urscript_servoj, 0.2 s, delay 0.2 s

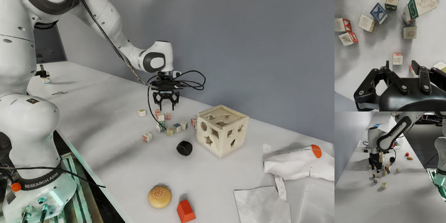R joints 37 17 -29 -120 11 136 -48, 576 90 61, 2 0 -100, -78 63 -1, 63. Camera 109 -574 460, 51 73 -46, 81 -59 -4
servoj([0.6419, 0.2918, -0.4995, -2.0967, 0.1850, 2.3789, -0.8450])
rq_move(71)

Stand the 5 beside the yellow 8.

servoj([0.6423, 0.3186, -0.5061, -2.0640, 0.1886, 2.3504, -0.8219])
rq_move(73)
